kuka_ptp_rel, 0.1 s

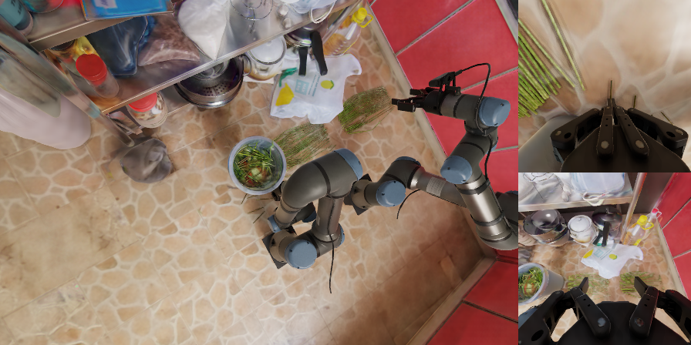R joints -73 -53 -111 -76 81 15, 374 -316 582, 51 0 -86, -2 -100 -1, 88. L joints -95 -132 -160 26 99 -247, 249 140 14, 9 16 -98, -88 48 0, 3. Camera 415 509 1404, -4 -25 -97, -47 -85 24

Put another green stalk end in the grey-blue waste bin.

L: PTP_REL {A1 0.02, A2 -0.34, A3 -0.01, A4 0.49, A5 0.00, A6 0.03}
L: GRIP(2.1)
